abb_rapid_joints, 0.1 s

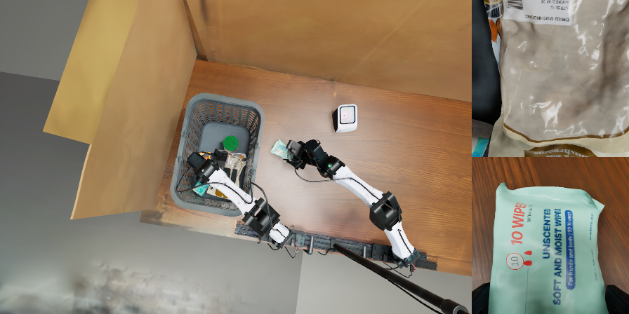R joints 50 147 115 -21 -14 -17, 373 263 19, 21 62 -76, 94 -33 -1, 73. L joints 59 117 97 -75 8 59, 217 549 108, 7 -15 -99, 2 -99 15, 98. Camera 129 475 1315, 14 2 -99, 16 -99 0
T_ROB_R: MoveAbsJ [50.0,147.2,115.4,-21.1,-13.5,-17.0], vmax, fine, tool0;
T_ROB_R: g_MoveTo 72.5;
T_ROB_L: MoveAbsJ [59.1,117.4,97.0,-75.0,8.3,58.7], vmax, fine, tool0;
T_ROB_L: g_MoveTo 98.4;

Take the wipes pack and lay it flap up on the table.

T_ROB_R: MoveAbsJ [50.0,147.2,115.4,-21.0,-13.5,-17.0], vmax, fine, tool0;
T_ROB_R: g_MoveTo 68.1;
T_ROB_L: MoveAbsJ [58.8,117.7,96.8,-75.0,7.6,58.4], vmax, fine, tool0;
T_ROB_L: g_MoveTo 98.7;
